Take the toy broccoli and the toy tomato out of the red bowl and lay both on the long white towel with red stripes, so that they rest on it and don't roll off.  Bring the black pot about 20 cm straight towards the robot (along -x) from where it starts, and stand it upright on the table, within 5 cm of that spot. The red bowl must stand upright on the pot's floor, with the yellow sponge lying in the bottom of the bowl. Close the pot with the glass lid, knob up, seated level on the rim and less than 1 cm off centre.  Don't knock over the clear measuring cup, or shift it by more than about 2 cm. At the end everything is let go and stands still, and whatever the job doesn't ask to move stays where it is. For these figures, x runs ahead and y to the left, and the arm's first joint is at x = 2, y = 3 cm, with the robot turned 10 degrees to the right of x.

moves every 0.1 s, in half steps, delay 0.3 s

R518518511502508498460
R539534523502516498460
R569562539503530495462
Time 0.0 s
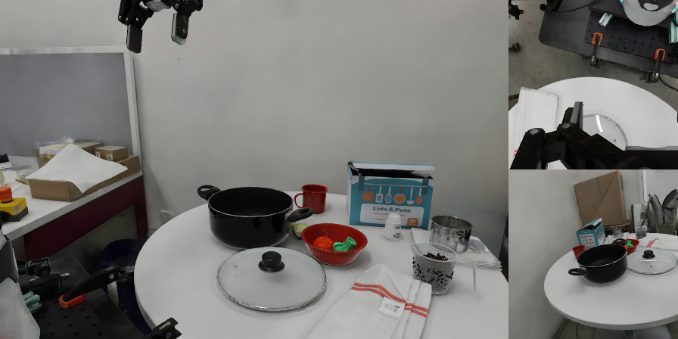C515 R465490378493595470414509551088e390423311

R592584553505542493472
R608598560505548493482
R613604565503552495492
R613604567505552495500
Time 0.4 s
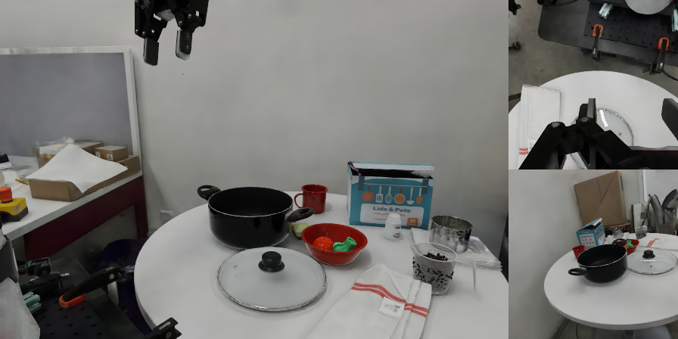C515 R470495381493596473418511557060e393421314

R614600571505554495500
R617594575507554495500
R617592575507554495500
R619594576507554495500
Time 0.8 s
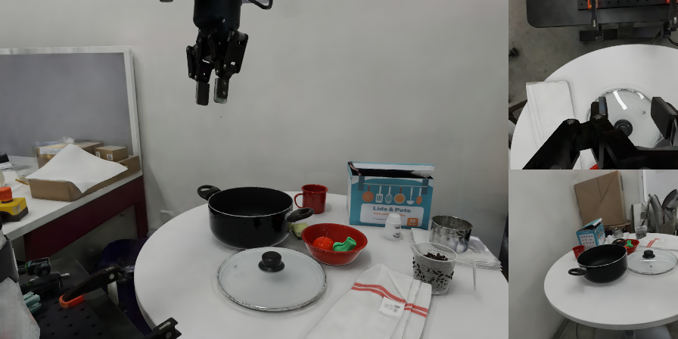C515 R486510389492597477434513574047e404417326

R619596576507554495500
R621596576505554495500
R621598576505554495500
R623598576507552495500
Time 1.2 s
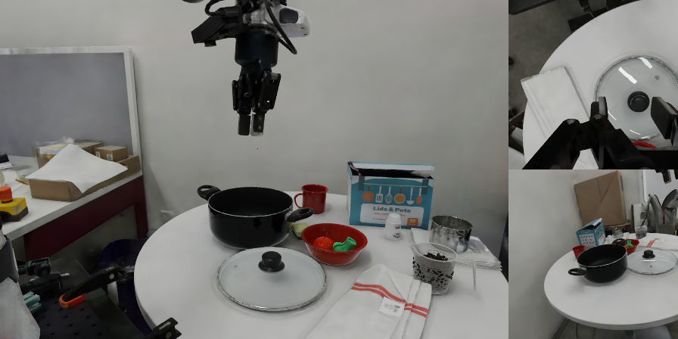C515 R501524399492598482455512588047e420416339

R623600577507552493500
R623600576507552493500
R623600576507554493500
R625600577507554493500
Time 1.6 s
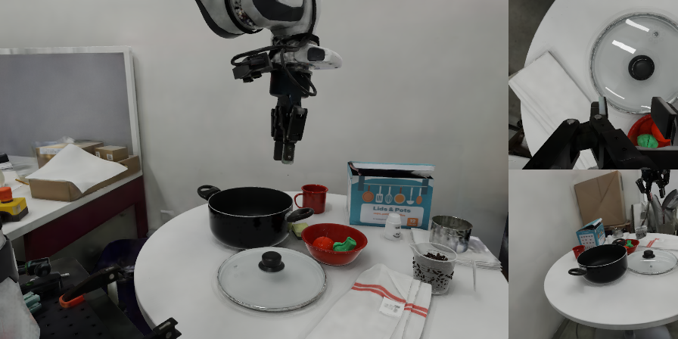C515 R517539408492599487479511597047e436420351

R627600577507554493500
R627600577507552493500
R627602577507552493500
R628602579507552493500
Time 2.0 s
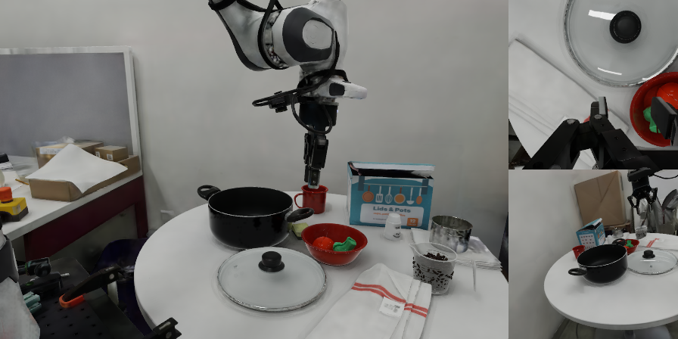C515 R533553417494599492504508600047e451430362

R628602579508552490500
R616590573506546491500
R603580565505540493500
R573550549503528495500
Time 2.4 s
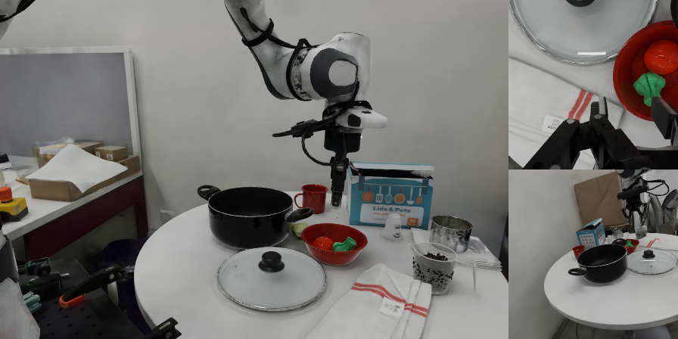C515 R549568426496600497528504596047e464443371

R548526535503516495500
R527506523502510498500
R515494515502506500500
R510490510
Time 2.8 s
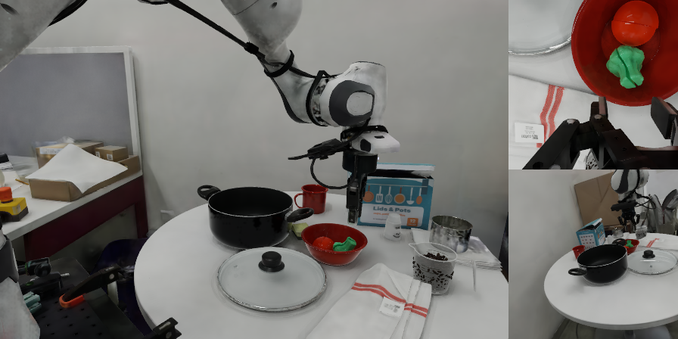C515 R561580433499600499545501590047e472457377

R505492507
R503496504
hold
hold
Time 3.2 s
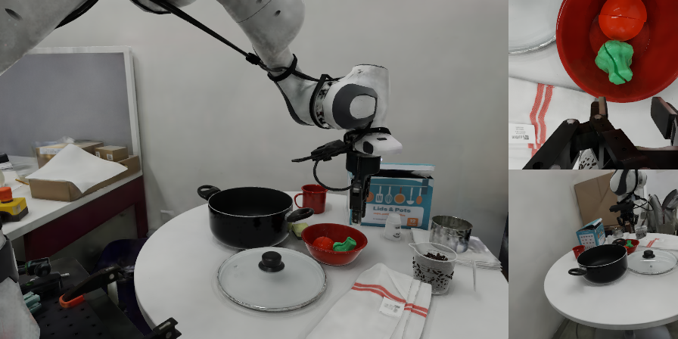C515 R563580435500600501546499589047e473460378

hold
hold
hold
hold
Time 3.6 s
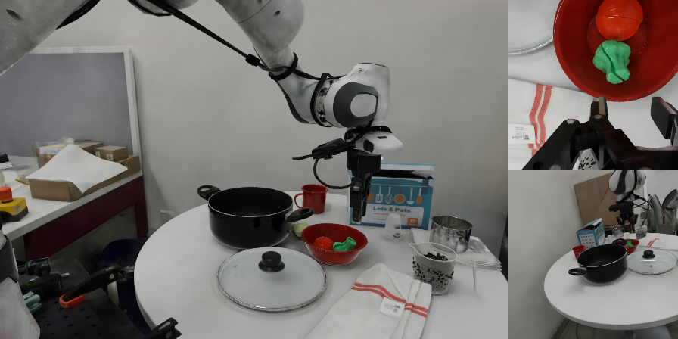C515 R564579436500600500547500588047e473461379

hold
R487522507491506504500
R476544513482514510500
R480542514483512507500
R491554514487508505500
R501556506492504500500
